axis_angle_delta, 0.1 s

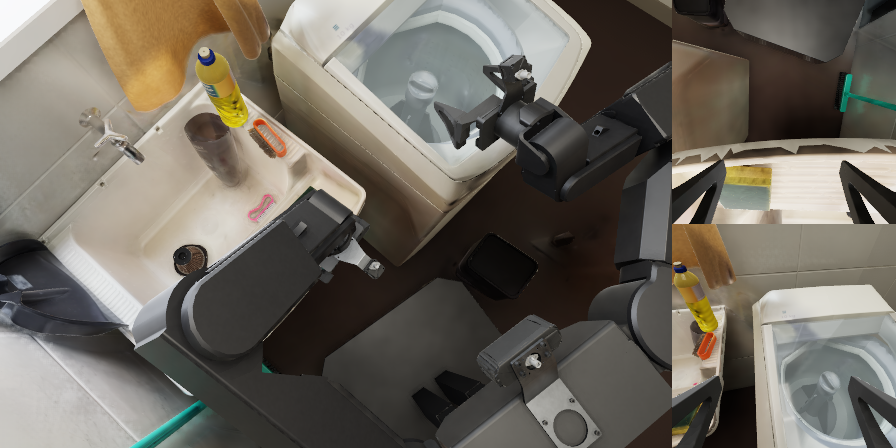R 538 -213 536, 93 3 -37, 5 -100 4, 99. L 471 74 304, -13 -5 -99, -31 95 0, 88. Base. Camera 346 165 1127, 21 -14 -97, -57 -82 0

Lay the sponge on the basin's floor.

left position: 0.0 0.0 0.0; rotation: 0.66 -0.71 -0.26 0.1; gripper: 8.8
base: 1.0 0.1 -0.4
